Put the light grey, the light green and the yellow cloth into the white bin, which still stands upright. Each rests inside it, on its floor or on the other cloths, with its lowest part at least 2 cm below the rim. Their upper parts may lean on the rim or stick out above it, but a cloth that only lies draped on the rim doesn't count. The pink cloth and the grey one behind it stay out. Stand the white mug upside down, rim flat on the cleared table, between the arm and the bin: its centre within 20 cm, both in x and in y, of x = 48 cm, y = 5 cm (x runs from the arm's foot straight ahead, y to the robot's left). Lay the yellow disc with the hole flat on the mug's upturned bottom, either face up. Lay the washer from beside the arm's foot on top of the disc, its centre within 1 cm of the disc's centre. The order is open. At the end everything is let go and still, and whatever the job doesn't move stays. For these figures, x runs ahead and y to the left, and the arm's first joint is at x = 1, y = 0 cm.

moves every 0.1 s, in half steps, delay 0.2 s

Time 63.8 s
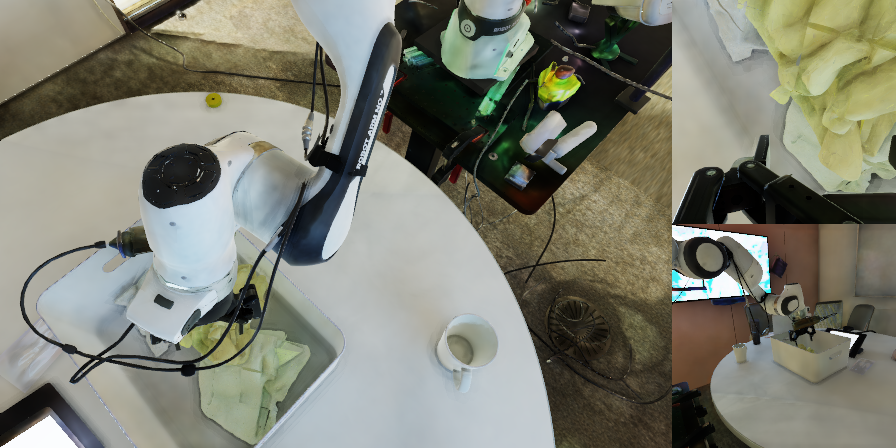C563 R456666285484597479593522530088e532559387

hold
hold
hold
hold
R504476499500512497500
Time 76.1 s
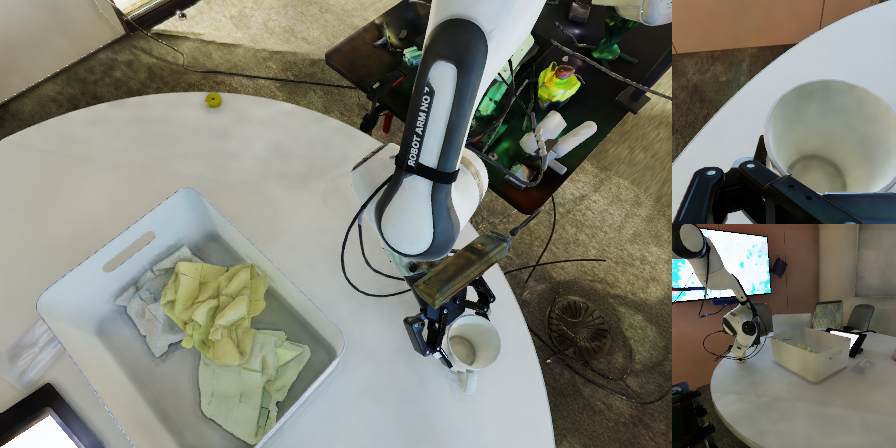C563 R558676281548557434419500441088e552543384

hold
hold
hold
hold
hold
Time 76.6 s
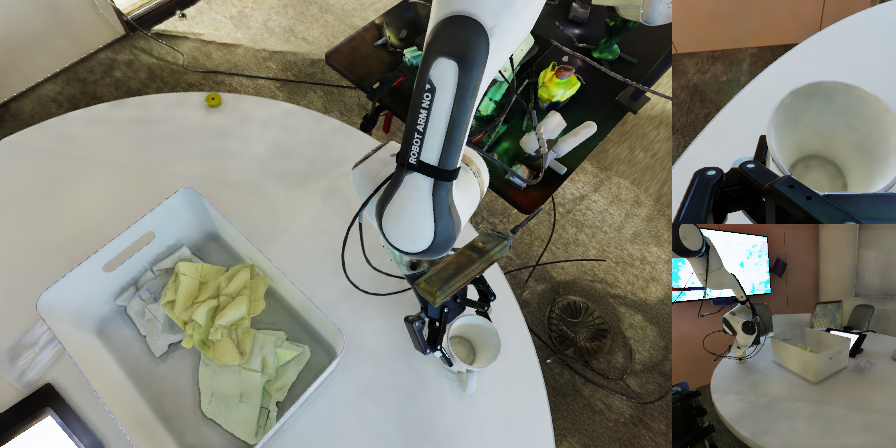C563 R558676281548558434419500441088e552542385

hold
R499500498500500500460
R499500498500500500460
R499500498500500500460
R499500498500500500460
R499500498500500500460
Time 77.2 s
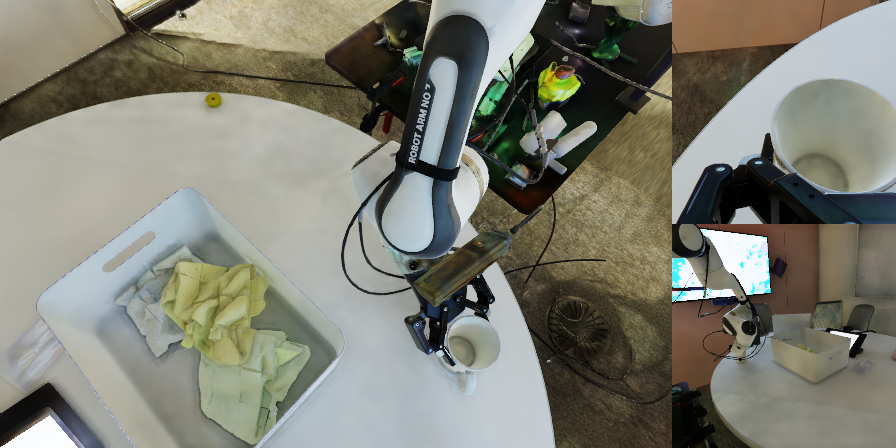C563 R558676281548558434419500441080e552542385

R499500498500500500460
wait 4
R497478503497496503490
R495456507497492505490
R488442520489482515490
R484432534485472523490
R479436549479464528490
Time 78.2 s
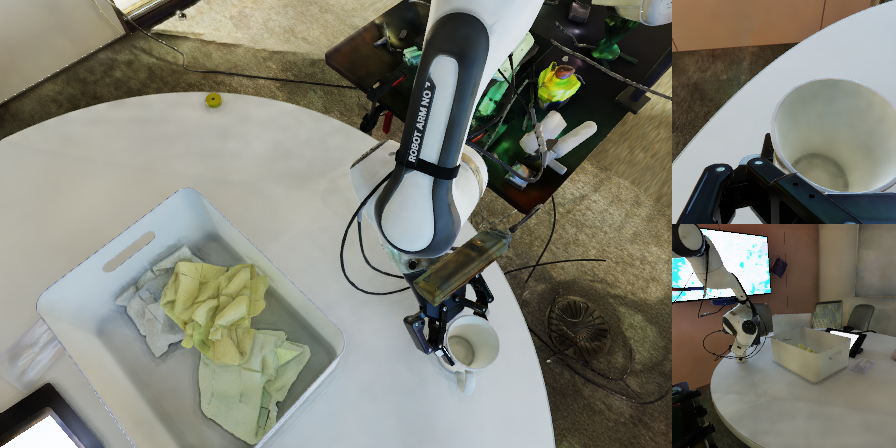C563 R557674282548558435421498439080e552541386

R478442560477460529490
R475452570475458529490
R473460577475456529490
R471466581475456529490
R471468581476456530490
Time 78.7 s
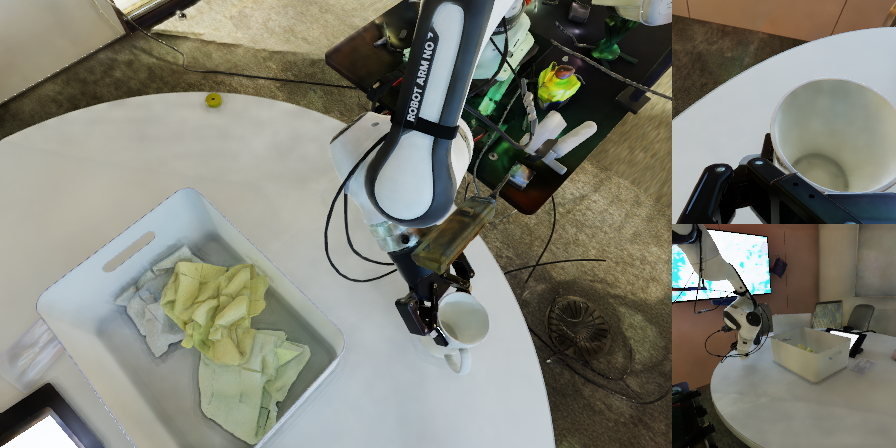C563 R551667291551561439438477425080e552534393

R471470584474456532490
R471472584473456530490
R470472585473456530490
R467474585473456530490
R467476585475456529490
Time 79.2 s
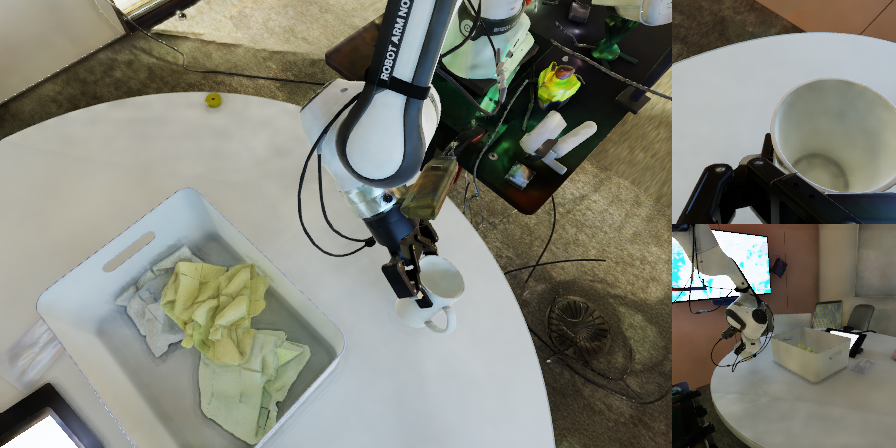C563 R543665306553564444464457417080e551530399

R467476585475456529490
R467478582475458529490
R467480582475458529490
R467482582475458529490
R467482582475458529490
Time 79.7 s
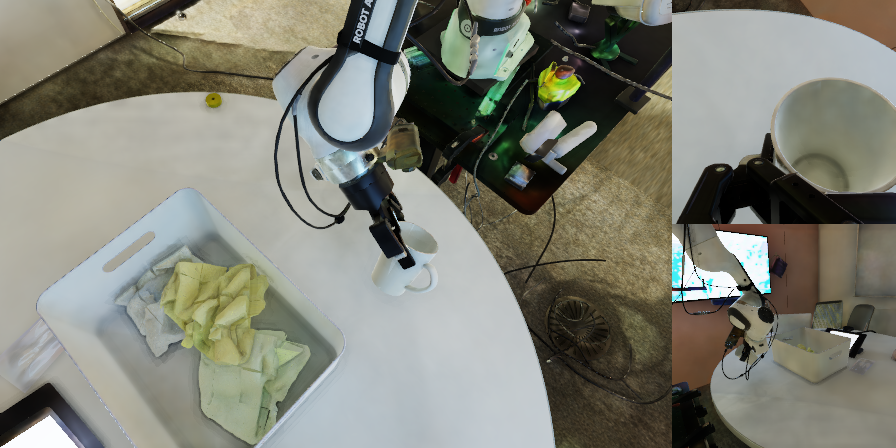C563 R534665322553568449494443418080e550526405

R464484582475458529490
R463484580473458527490
R463484580473456527490
R464486579473456527490
R463486578475458529490
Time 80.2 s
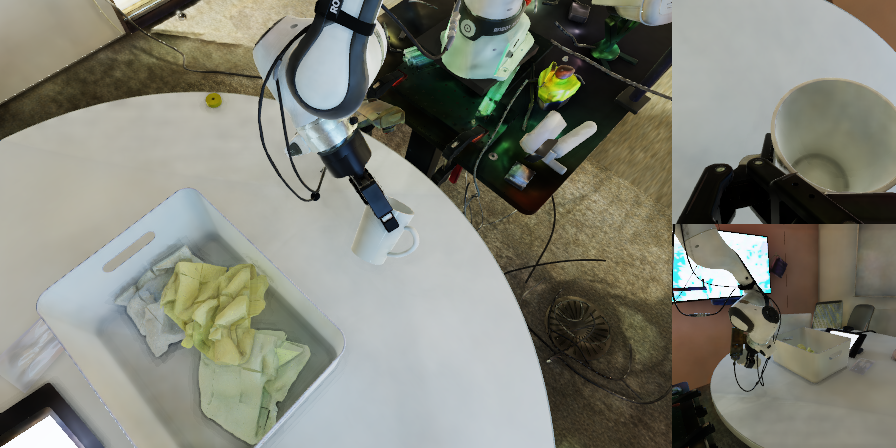C563 R525666337552572454524436427080e548524410

R463488578475458529490
R463488578475458529490
R463490578473458530490
R462492576473456530490
R460494577473456530490
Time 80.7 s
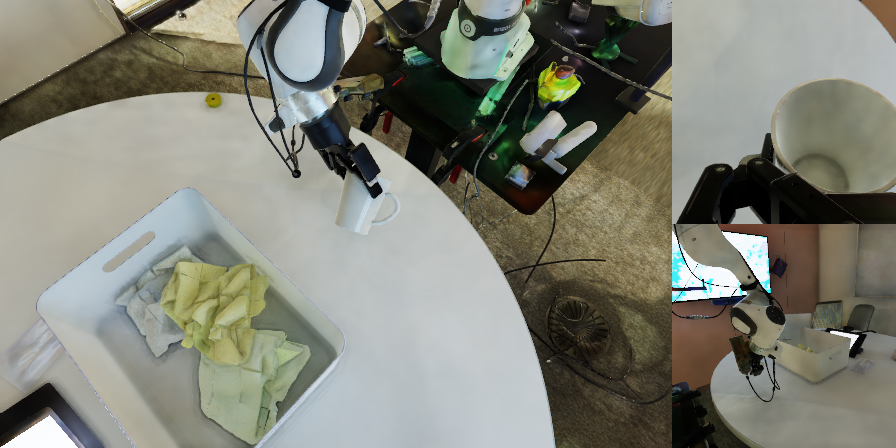C563 R517668353549576457551435444080e547523415

R459496576474456532490
R459498576474456532490
R458502574474456532490
R457504573474456535490
R455510571474456535490
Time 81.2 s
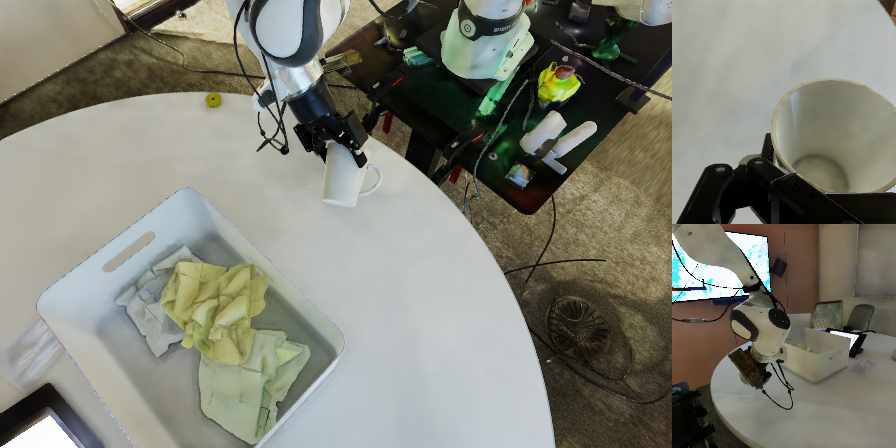C563 R509671368546578458573440467080e544522419

R455516571475456536490
R457522567475456536490
R457528564477456535490
R469524544482466525490
R474530535485468523490
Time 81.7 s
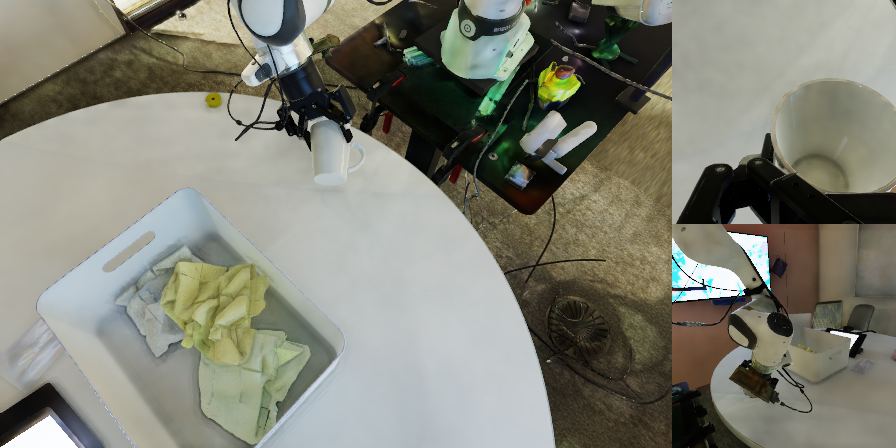C563 R502674381540581457588454494080e542523423

R475532526485468523490
R475534521485470523490
R477526514488478517490
R478524505489486512490
R479522497492490509490
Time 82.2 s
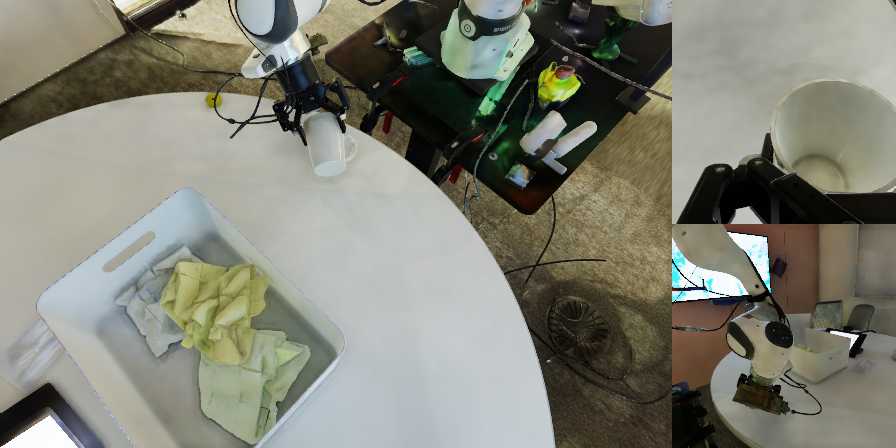C563 R500679389538583458593464512080e538525423

R478522492492492506490
R478522490494494505490
R480522488494496505490
R480522488494496505490
R480522488494496505490
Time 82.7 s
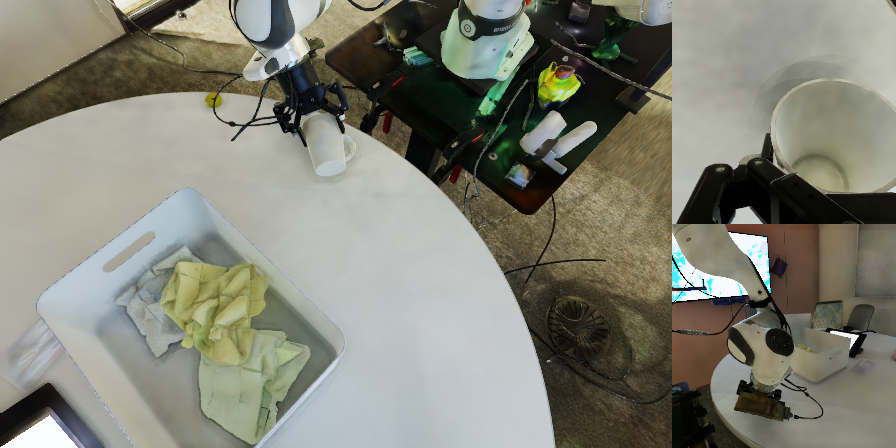C563 R499683390538583458593465514080e535527423

R481518490494496505490
R481512487494496505490
R481508487492496506490
R481504487492496506490
R483502488494496505490
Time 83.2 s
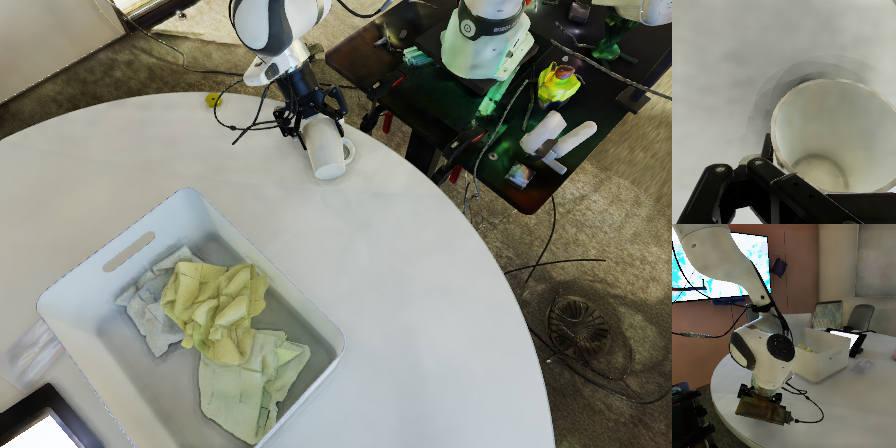C563 R499686390538583458593465514080e533529422

R483502488494496505490
R485502489495498504490
R491502492
R497502497
hold
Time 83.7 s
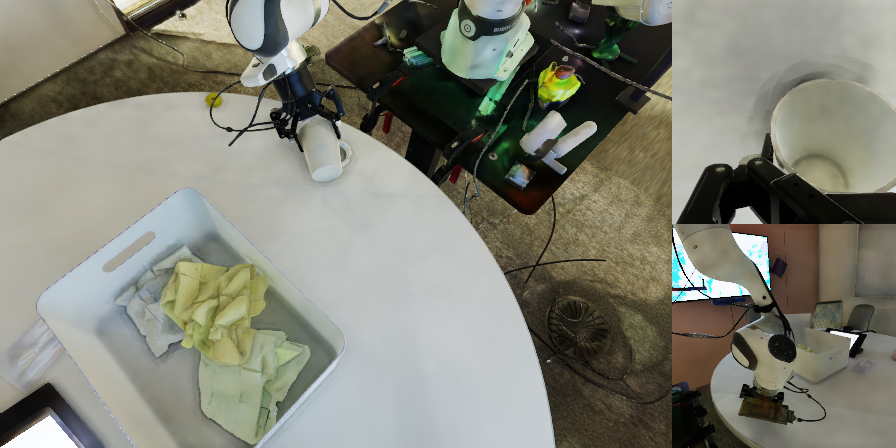C563 R497686389536582456593467516080e532529422

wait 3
R500502500
R500504500
R500504500500500500514
R501504502500500500508
R501504502500500500508
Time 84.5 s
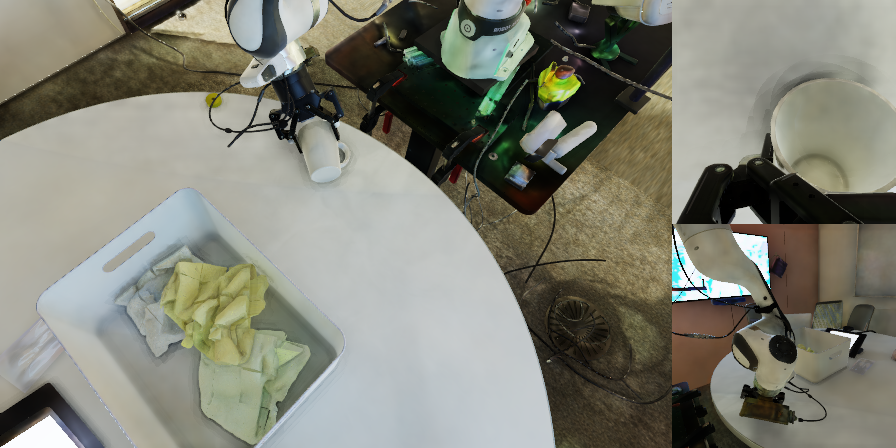C563 R497686389536582456593468517080e532530422

R501504502
R501504502
R501504502
R501504502
R501504502
R501504502
R501504502
hold
R491482511
